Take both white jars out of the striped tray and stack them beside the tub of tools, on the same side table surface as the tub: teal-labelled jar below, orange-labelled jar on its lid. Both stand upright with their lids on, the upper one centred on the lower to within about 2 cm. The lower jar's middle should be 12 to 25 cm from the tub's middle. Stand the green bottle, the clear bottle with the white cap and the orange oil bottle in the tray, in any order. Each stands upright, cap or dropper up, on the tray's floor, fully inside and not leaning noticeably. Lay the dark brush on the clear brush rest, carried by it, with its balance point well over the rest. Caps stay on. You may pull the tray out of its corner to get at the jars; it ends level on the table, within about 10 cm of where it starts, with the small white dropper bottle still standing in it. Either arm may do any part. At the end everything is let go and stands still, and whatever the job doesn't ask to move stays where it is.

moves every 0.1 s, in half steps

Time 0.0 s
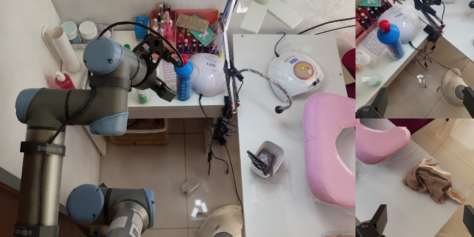C565 R618708246535588532569499427088 L490711374534589531569499427088

L483508520500490500500
L467516539500482500500
L439526569498468501500
L428532585498460501500
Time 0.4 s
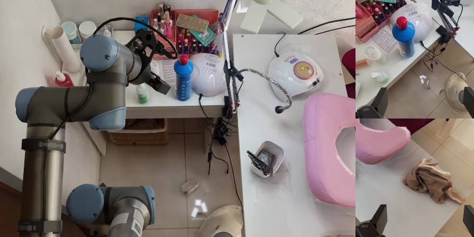C565 R618708246535588532569499427088 L483715382530589535578499437088

L416538598498454501500
L414540600498452501500
L413540601498452501500
L413540601498452501500
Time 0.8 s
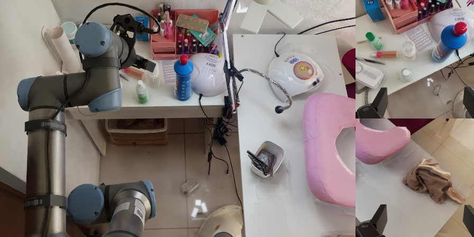C565 R618708246535588532569499427088 L467722401517589542593499463088

L411540602498452501500
L410540600498452501500
L415538597498454501500
L419534593500454500500
